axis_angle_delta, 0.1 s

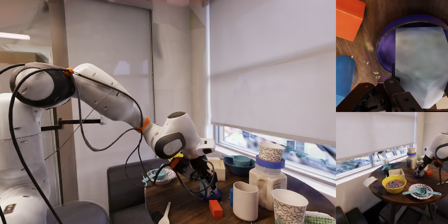R 614 -23 54, 45 3 -89, -5 100 1, 45. Camera 172 -554 407, 43 90 -7, 90 -44 -2

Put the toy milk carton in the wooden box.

position: 1.7 0.9 5.7; rotation: -0.12 -0.14 -0.98 5.4; gripper: 0.6
